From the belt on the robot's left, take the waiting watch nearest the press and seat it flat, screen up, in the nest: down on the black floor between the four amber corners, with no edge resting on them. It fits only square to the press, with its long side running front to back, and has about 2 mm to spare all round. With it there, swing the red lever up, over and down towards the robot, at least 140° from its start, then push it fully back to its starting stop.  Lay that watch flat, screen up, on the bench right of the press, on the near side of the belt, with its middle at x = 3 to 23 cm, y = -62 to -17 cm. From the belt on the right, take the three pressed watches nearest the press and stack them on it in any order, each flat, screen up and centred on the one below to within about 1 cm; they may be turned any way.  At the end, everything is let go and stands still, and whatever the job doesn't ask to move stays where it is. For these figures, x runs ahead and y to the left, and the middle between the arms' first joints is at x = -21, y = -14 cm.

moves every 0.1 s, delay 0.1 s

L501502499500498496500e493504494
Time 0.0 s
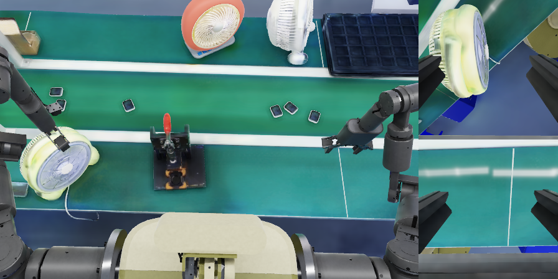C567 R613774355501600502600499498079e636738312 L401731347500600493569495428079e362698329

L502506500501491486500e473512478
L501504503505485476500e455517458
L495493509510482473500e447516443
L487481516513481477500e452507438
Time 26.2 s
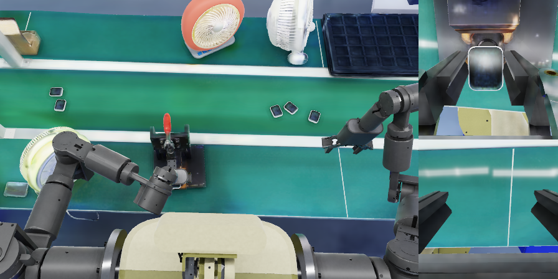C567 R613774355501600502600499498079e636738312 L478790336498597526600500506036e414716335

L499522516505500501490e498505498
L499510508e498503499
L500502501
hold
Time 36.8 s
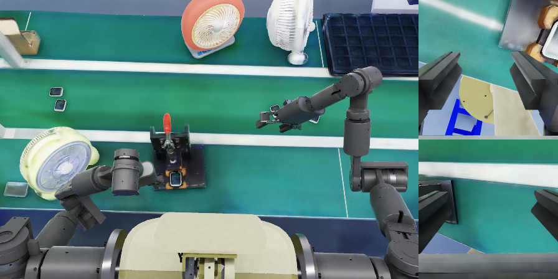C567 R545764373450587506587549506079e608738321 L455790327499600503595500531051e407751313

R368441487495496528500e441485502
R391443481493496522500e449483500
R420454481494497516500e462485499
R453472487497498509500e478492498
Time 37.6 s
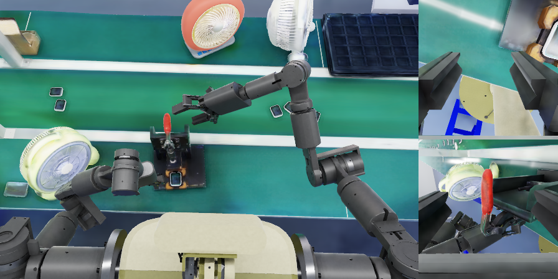C567 R484736366418558495557582505079e580730322 L455790327499600503595500531051e407751313

hold
R494502499500501500492
R489505499500501500492
R487505499500500501485
R492503499500500501485
R493505499500500500485e507498503
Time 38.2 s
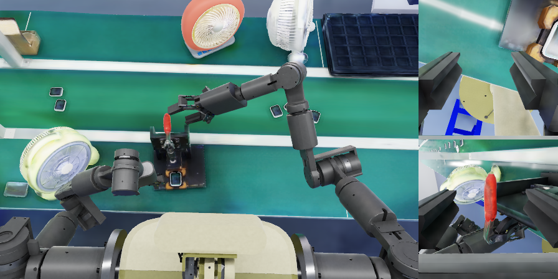C567 R480737367418557496557582504063e579730322 L455790327499600503595500531051e407751313

R490507499500500500485e507497504
R490508499500500500485
R489508499500500500485
R488507499500500500485
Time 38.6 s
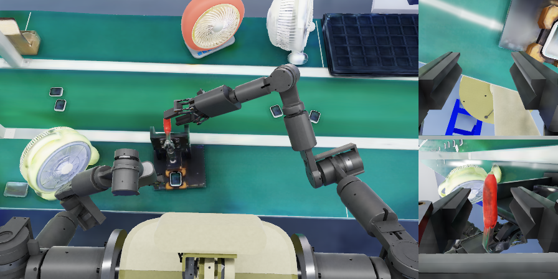C567 R476740367418557496556582504038e580731322 L455790327499600503595500531051e407751313

R488507498500499500488
R489508498500499500493e503497503
R494504499e507497504
R498495499507496500500
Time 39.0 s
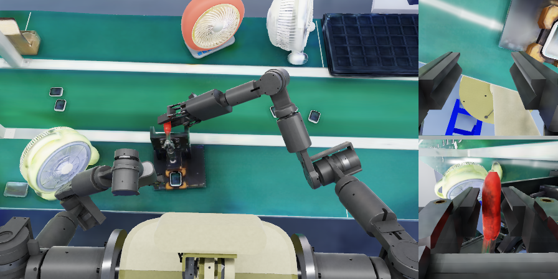C567 R471744365418557495557582504023e578730322 L455790327499600503595500531051e407751313

R498490497513491501500
R499488495515490501500
R500487494515490501500
R501488493515489501500e511493507
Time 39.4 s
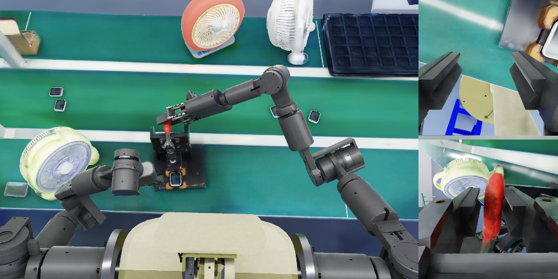C567 R471739364418557496554579530023e581728324 L455790327499600503595500531051e407751313

R500488492515489502500e512493507
R501489492515490502500
R501491491515490501500
R501492490515489501500
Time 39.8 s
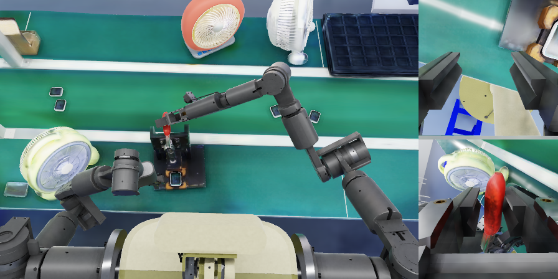C567 R471734360418557496545570556023e584726325 L455790327499600503595500531051e407751313

R501493490515490501500
R501494490515490501500
R501494490515489501500e509496504
R501495491514490501500e510496504
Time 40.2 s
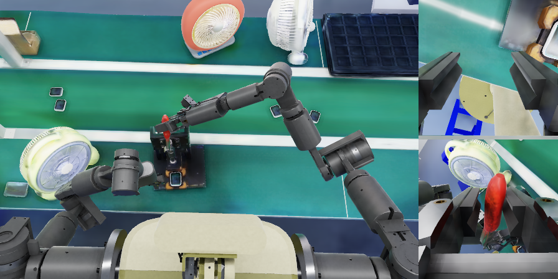C567 R471731356418557495533554577023e586725326 L455790327499600503595500531051e407751313

R501496491514490501500
R501497490515489501500
R501498490515490502500
R501499490515490502500
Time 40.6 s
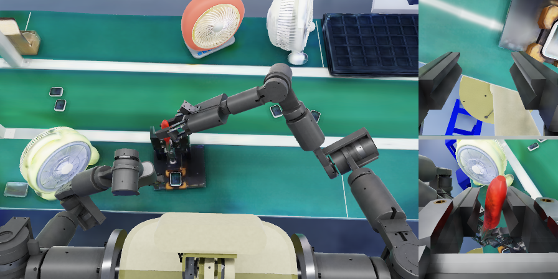C567 R471729352418557496521537591023e588724327 L455790327499600503595500531051e407751313

R501499490515490501500
R501500490514490501500
R501500490514489501500
R501501491515490501500
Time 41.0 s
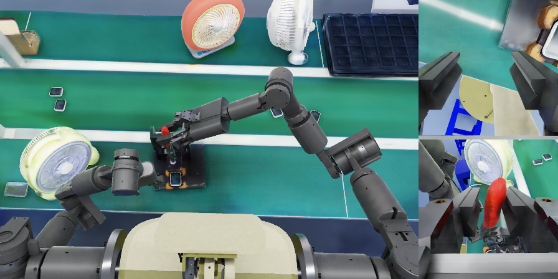C567 R471729348418557496505515599023e591725327 L455790327499600503595500531051e407751313

R500501491515490501500
R501502490515489501500
R501503491515490501500
R501504491514490501500
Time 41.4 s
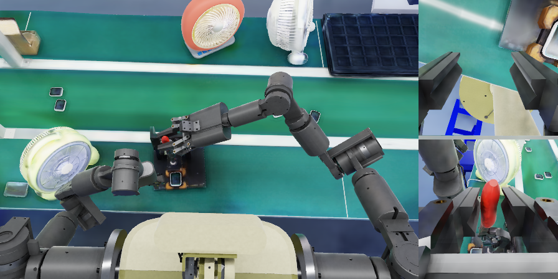C567 R472730343418557496488491599023e592726327 L455790327499600503595500531051e407751313

R501504491514490502500
R501504491514490502500
R501505491515489501500
R500505492515490501500
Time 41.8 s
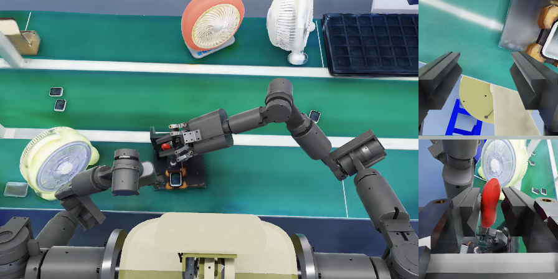C567 R472731340418556496473468591023e595727327 L455790327499600503595500531051e407751313

R500506492514490501500
R501507492514490501500
R501507493513492501500
R500505495509494501500
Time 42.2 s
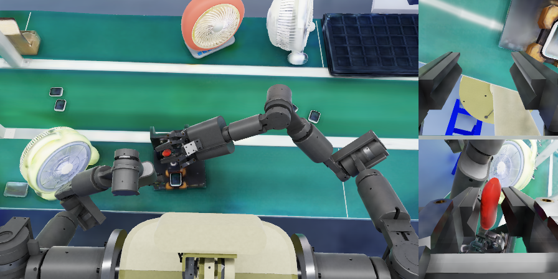C567 R472734336418557496461449576023e597728326 L455790327499600503595500531051e407751313

R500504497507494501500
R501505496508494501500
R501505496508495500500
R500504497506496500500
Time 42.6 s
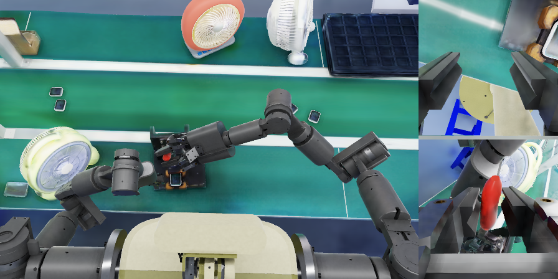C567 R472736334418557495454438564023e598729326 L455790327499600503595500531051e407751313

R500503498505496501500
R500504498506496501500
R500504498506496500500
R500503498505497500500
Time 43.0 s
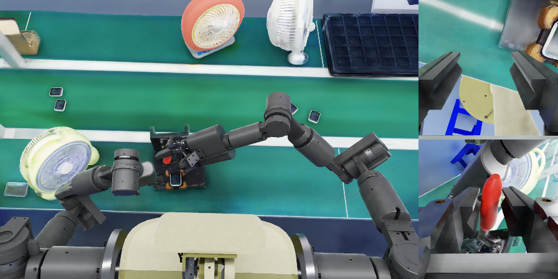C567 R472738333418556495451433556023e599730325 L455790327499600503595500531051e407751313

R500503498504497501500
R500503498504497501500
R500502499
R500502499502499500500
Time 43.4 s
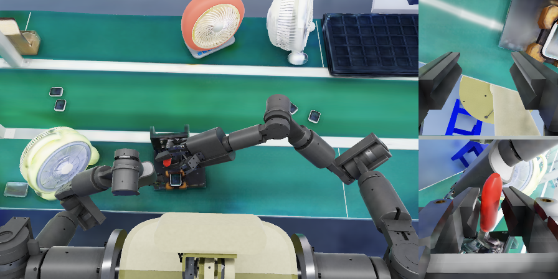C567 R472739332417556495449430550023e600730325 L455790327499600503595500531051e407751313

R500502499503498500500
R500502499503498500500
R500502499503498500500
R500502500503498500500
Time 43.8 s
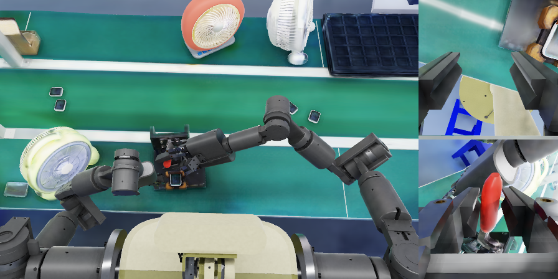C567 R472740332418557496448428546023e600731325 L455790327499600503595500531051e407751313

R500502499502498500500
R500502499502498500500
R500502499503498501500
R500502499503498501500
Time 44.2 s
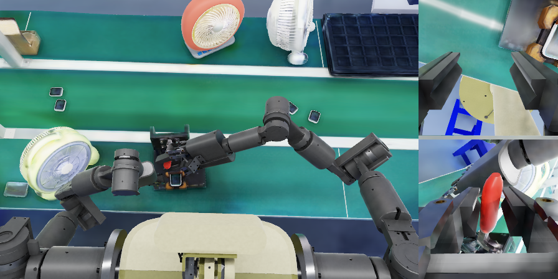C567 R472741331418556495447426540023e601731325 L455790327499600503595500531051e407751313

R500503499502498500500
R500502499503498500500
hold
hold
